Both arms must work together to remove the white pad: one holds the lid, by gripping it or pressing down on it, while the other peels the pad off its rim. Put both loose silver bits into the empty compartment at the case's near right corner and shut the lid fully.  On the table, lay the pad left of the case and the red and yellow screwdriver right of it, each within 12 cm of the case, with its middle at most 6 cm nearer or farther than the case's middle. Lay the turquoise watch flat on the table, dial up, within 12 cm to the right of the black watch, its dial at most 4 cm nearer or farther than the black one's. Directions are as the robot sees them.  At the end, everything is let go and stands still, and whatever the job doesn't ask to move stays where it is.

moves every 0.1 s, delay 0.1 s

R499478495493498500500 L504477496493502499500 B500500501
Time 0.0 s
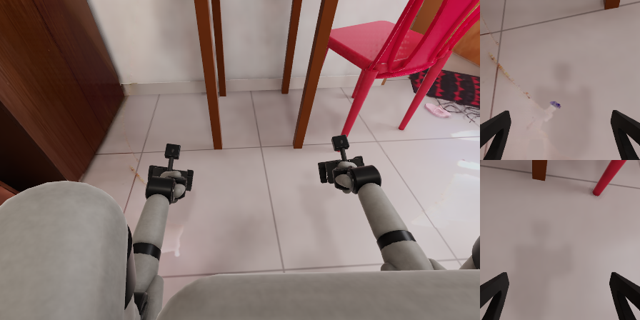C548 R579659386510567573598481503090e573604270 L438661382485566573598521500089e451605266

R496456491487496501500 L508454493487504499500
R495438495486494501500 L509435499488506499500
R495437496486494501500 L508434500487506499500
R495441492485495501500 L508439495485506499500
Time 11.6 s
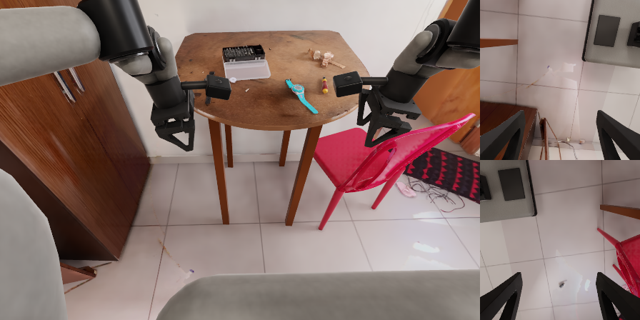C547 R569583343483599502511500599065e619515267 L478583341517599503514500401063e424515269

B519497502
B519497502
B519497503
B519497503
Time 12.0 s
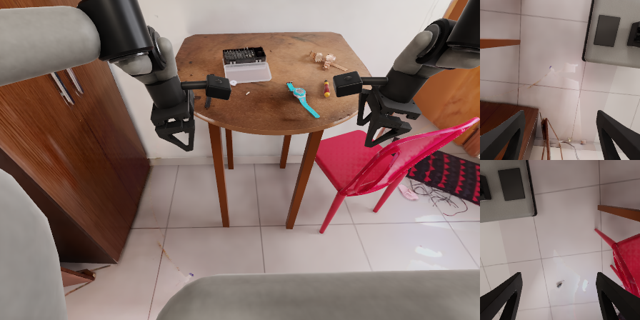C547 R562585345483599502510500600065e613517270 L471585343517599503515500401063e418518270

B519497503
B519497502
B519497502
B519497502
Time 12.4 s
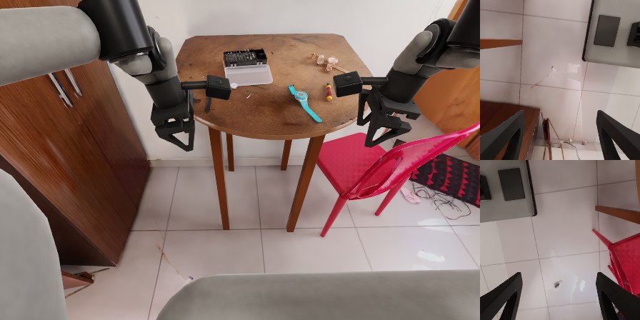C547 R563583345483599502510500599065e614515269 L472583343517599503515500401063e418516270

B519497502
B520497503
B520497503
B520497503
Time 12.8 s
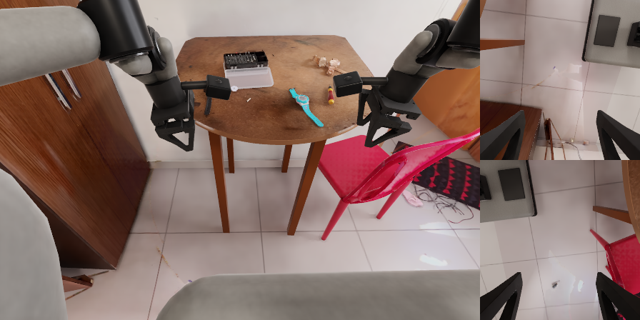C547 R563584345483599502511500599065e613516268 L472584343517599503514500401063e418517271

B519497502
B519497502
B519497502
B519497503
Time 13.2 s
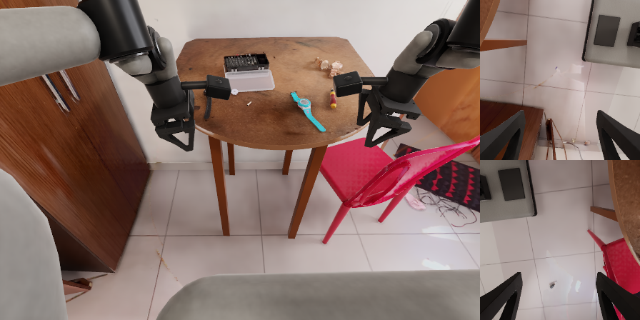C547 R567582344483599502511500599065e617514268 L476582342517599503515500401063e422515270

B519496503
B519496503
B519496502
B519497502
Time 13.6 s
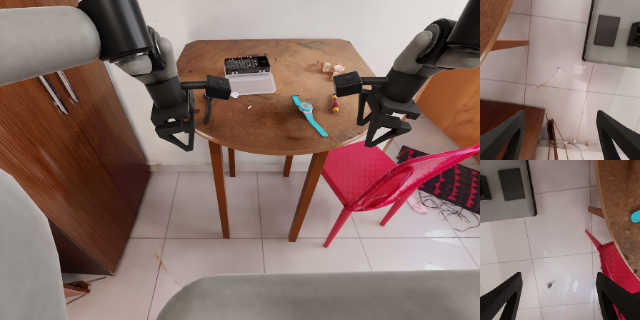C547 R561584343483599502511500599065e610516267 L470584342517599502514500401063e415517271

B519497502
B519497502
B519497503
B520497503
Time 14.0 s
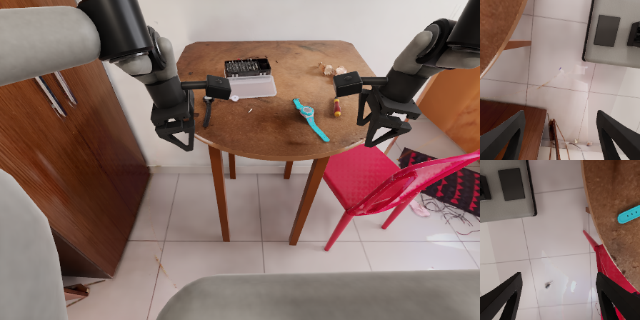C547 R561579344483599502511500599065e611511267 L470579342517599502514500401063e416512270

B520497503
B520497502
B519497502
B519497502
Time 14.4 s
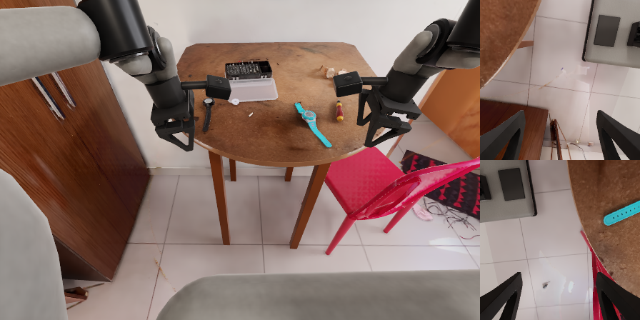C547 R563584350483599502511500599065e613516274 L472584349517599502514500401063e418517277

B519497503
B519497503
B519497503
B519497502
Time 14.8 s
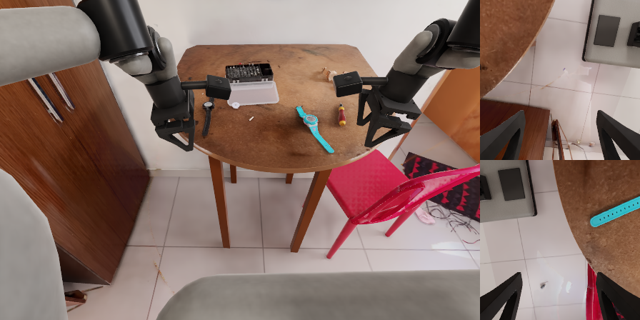C547 R564583345483599502511500599065e614515268 L473583344517599502514500401063e418516272

B519497502
B519497502
B519497502
B519497503
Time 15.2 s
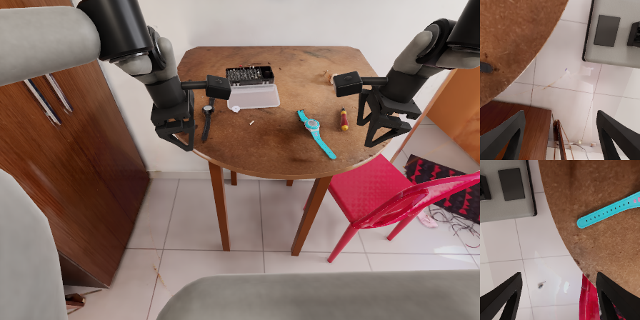C547 R561584341483599502511500599065e611516265 L470584340517599503514500401063e416517268

B519497503
B520496503
B520496502
B520496502
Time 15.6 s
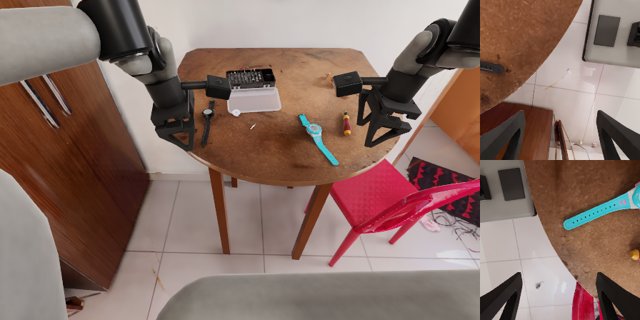C547 R563584343483599502510500599065e613517267 L472584341517599503515500401063e418517269

B519497502
B519497502
B519497503
B519497503
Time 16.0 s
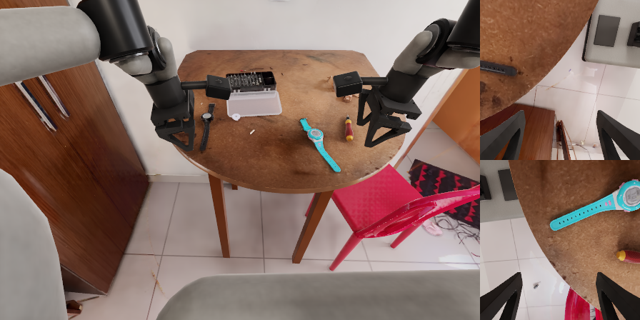C547 R565580348483599502511500599065e615512272 L474580347517599502514500401063e420513275

B519497503
B519497502
B519497502
B519497502
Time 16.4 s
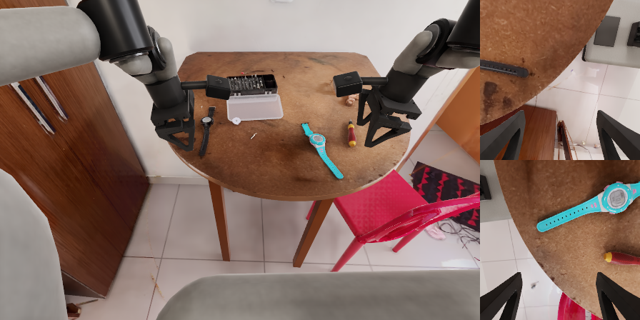C548 R565585344483599502510500599065e615517268 L474585342517599503515500401063e420518270

B519497503
B519497503
B520497503
B520497502
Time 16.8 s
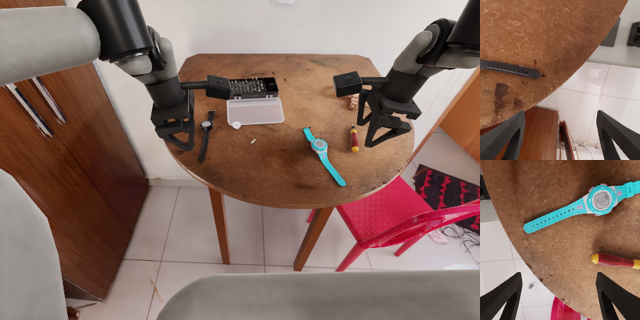C547 R566581343483599502510500599065e616513267 L475581341517599503515500401063e421514268

B520497502
B519497502
B519496502
B519496502
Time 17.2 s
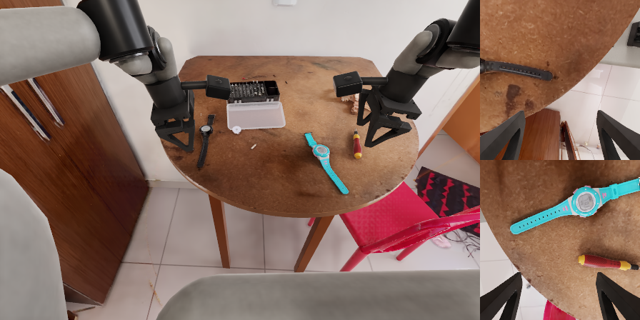C548 R563585345483599502511500599065e614517269 L473585344517599503514500401063e418518271

B519496503
B519497503
B519497503
B519497502
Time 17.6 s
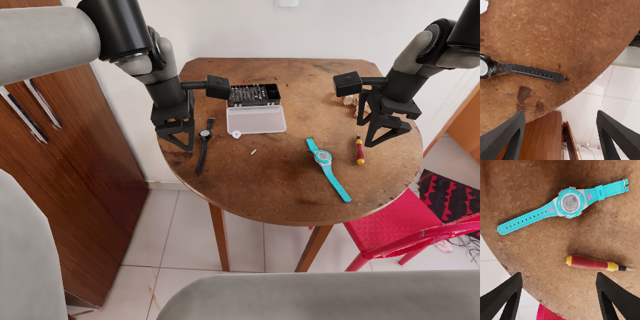C547 R562583345483599502511500599065e612515269 L471583344517599502514500401063e416516272

B519497502
B519497502
B519497502
B519497503
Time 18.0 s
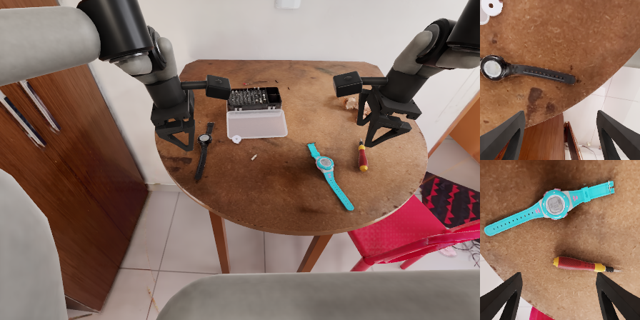C547 R560583342483599502512500599065e610515266 L469583342517599502513500401063e414516270

B519497503
B520497502
B520497502
B520497502
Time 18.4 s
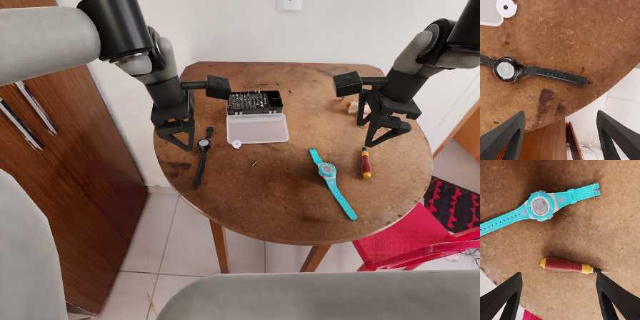C548 R565584344483599502511500599065e614516268 L474584343517599502514500401063e419517271

B519497503
B519497503
B519496503
B519496502
